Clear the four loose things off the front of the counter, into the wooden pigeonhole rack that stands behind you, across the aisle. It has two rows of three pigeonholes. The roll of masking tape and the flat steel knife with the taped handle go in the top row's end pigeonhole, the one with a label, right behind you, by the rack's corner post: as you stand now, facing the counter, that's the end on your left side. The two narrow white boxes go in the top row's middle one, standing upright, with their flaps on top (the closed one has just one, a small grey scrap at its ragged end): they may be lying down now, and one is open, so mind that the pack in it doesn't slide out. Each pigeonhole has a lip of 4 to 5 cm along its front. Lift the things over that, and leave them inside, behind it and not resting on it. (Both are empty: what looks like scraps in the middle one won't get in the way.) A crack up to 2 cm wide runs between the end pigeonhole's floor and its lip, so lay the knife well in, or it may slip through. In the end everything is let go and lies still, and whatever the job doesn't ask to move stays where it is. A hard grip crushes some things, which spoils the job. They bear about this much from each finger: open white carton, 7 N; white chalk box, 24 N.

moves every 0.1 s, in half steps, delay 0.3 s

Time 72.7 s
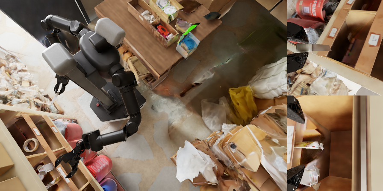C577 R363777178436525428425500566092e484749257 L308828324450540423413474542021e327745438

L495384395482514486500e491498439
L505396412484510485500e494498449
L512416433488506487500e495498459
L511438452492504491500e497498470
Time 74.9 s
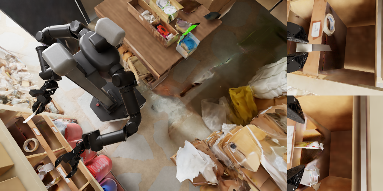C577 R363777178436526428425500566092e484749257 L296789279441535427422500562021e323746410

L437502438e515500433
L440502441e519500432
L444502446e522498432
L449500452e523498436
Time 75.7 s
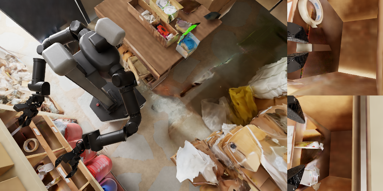C577 R363777178436526428425500566092e484749257 L274791255442535427421498562021e329746385

L482500486e514496474
L488498492e508498485
L496500498e503500495
hold
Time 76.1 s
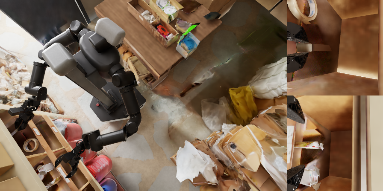C577 R363777178436526428425500566092e484749257 L268791250441536428422500563021e333745376

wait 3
L499508499501500499500e505498493
L495524494509500495500e517496474
L491540492515498492500e532492452
L492542494515500490500e543488440
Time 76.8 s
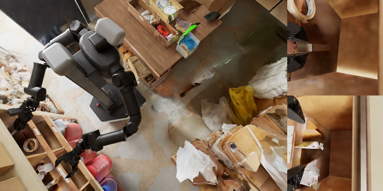C577 R363777178436526428425500566092e484749257 L267791249441537428423500563021e335745373

L493538501516502488500e549488440
L498526504512502489500e547488447
L500510503506504492500e529492469
L497504505e514496485
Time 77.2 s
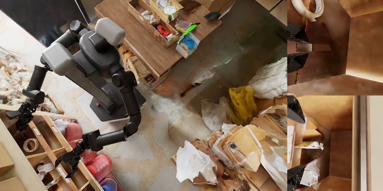C577 R363777178436526428425500566092e484749257 L266799248444546431422500562021e340743366

L500498500
L499498499
hold
hold
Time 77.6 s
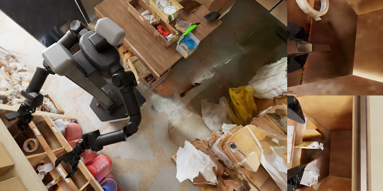C577 R363777178436526428425500566092e484749257 L267803249446553435423500563021e346742359

L499500499500500500516
L497500500500500500516
L500500500500500500513
L500500500500500500505
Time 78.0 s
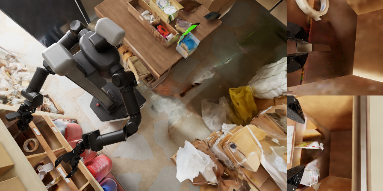C577 R363777178436526428425500566092e484749257 L267802249446553435423500563022e346742359

hold
hold
hold
hold
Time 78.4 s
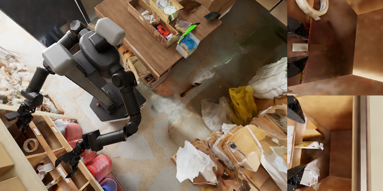C577 R363777178436526428425500566092e484749257 L266802249446553435423500564036e347742359

L512482513
L524464527
L531448544499498499540e412484608
L538444546497496500540
L545444551499498501540
L548446559500498500530
L550442560499498499518
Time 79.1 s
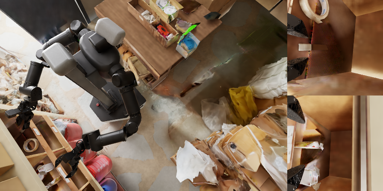C577 R363777178436526428425500566092e484749257 L272795255446553435423500564054e333740375

L547440562500500500509
L529464536
L509486510
L498502504
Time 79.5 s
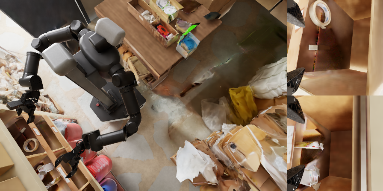C577 R363777178436526428425500566092e484749257 L281784267446554435423500564091e325737392

L498502504
L498502504
L498502504
L497502503
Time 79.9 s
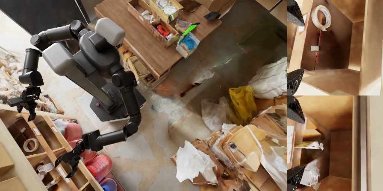C577 R363777178436526428425500566092e484749257 L284781269447553434422500563093e323736396

hold
hold
hold
hold
